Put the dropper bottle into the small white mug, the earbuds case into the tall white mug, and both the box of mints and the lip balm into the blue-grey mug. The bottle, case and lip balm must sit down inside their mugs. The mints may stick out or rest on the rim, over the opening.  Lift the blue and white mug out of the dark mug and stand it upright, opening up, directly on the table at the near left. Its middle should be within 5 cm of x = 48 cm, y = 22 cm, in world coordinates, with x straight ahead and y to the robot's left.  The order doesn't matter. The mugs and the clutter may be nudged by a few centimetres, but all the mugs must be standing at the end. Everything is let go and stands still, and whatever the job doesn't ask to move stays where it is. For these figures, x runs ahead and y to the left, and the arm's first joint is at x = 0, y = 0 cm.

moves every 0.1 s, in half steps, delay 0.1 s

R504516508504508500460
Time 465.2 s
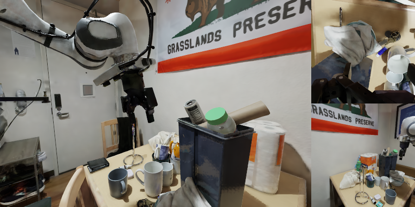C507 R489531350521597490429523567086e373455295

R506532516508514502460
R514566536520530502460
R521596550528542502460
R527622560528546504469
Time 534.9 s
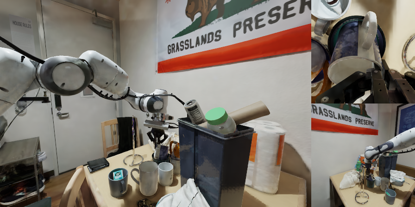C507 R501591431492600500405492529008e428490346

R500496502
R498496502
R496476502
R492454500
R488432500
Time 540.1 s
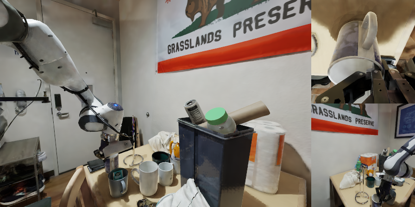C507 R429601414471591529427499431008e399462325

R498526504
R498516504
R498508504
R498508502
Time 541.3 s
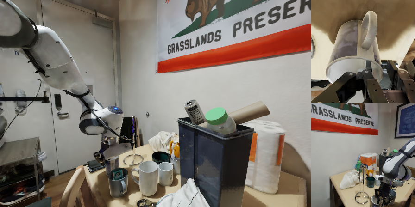C507 R429604414472592528428499430031e402463327

hold
hold
hold
hold
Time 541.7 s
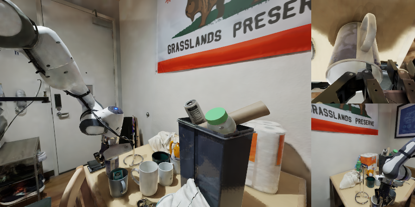C507 R429605414472592528427498431031e402463327

hold
R500476498
R498454498
R494422494
R486396488
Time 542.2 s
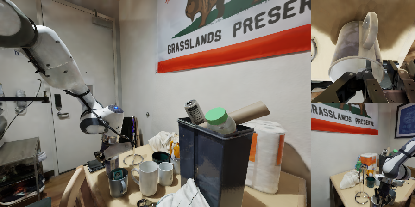C507 R430602415472592528427499431031e399462325

R478384476
R470382468
R469402460500498498520
R467426454498498498520
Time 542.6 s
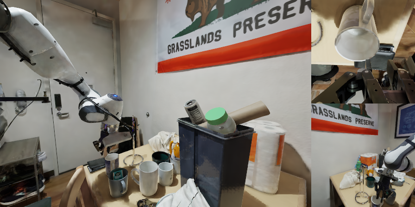C507 R428586415472591529428499431034e391458319

R473458458498500498516
R478480466498500500507
R484494472
R486500478
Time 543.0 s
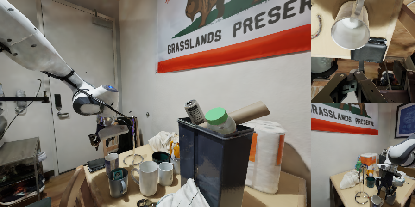C507 R426581413473592528428500431051e384456314

R488500482
R488498484
R490496486
R492494490
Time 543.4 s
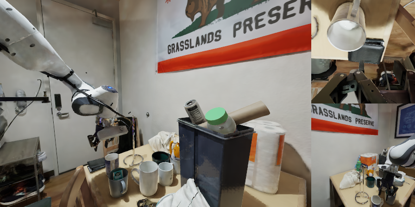C507 R425581411472592527428499431051e383456314

R496494496
R498496498
hold
hold
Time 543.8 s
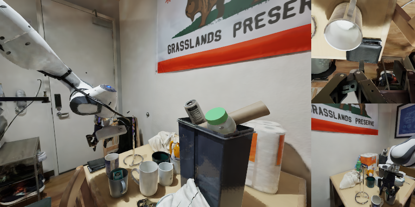C507 R424580410472592528427499431051e382456313

hold
hold
R502502502
R502502502
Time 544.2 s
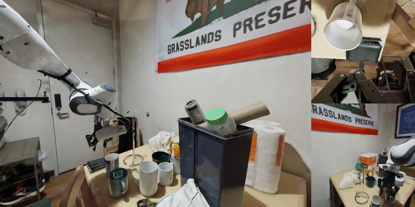C507 R424580410472592528428499431051e382456313

hold
hold
hold
R502502502
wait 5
R500500504
R502500504
R502498504
R502498504
R502498504
hold
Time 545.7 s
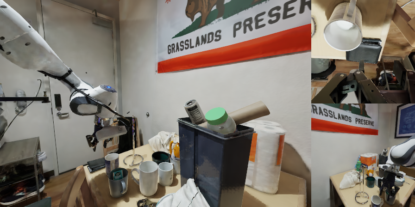C507 R424580410472592528428499431051e382456313

hold
hold
hold
hold
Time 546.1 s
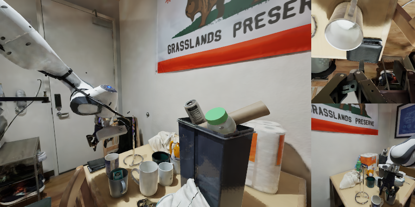C507 R424580410472592528428499431051e382456313

hold
hold
hold
hold
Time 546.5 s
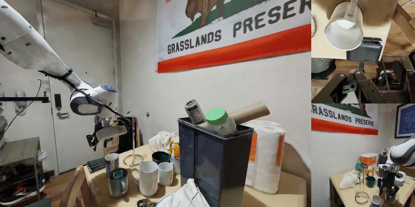C507 R424580410472592528428499431051e382456313

done
